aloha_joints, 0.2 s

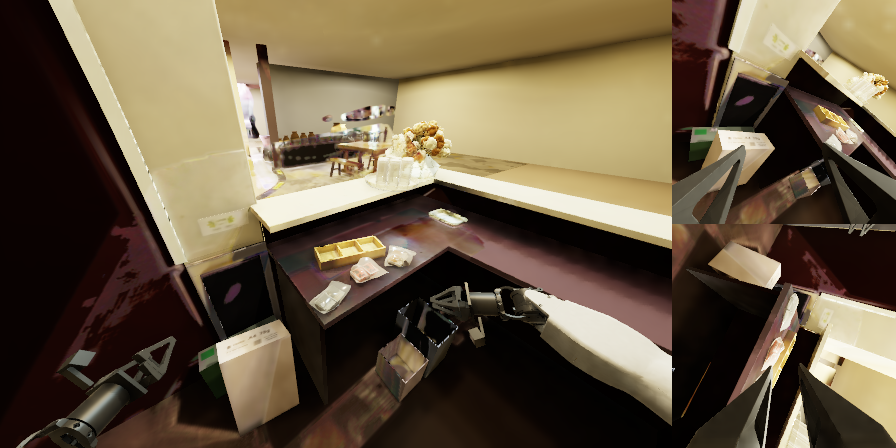R joints -14 -66 26 106 48 44 6, 553 -236 138, 37 83 -41, -8 46 88, 31. L joints -32 15 39 -129 68 36 0, 412 477 148, 98 -4 -20, 8 -82 56, 89. Torso joints -380. Base. Head 0 29. Camera 147 61 630, 88 0 -48, 0 -100 0
[-0.565, 0.270, 0.673, -2.254, 1.191, 0.621, 0.005, 0.99, -0.239, -1.154, 0.448, 1.853, 0.836, 0.765, 0.105, 0.34, -0.380, 0.000, 0.000, 0.000, 0.000, 0.504]

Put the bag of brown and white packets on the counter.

[-0.565, 0.270, 0.673, -2.254, 1.191, 0.621, 0.005, 0.99, -0.239, -1.154, 0.448, 1.853, 0.836, 0.765, 0.105, 0.34, -0.380, 0.007, -0.008, 0.008, 0.000, 0.504]
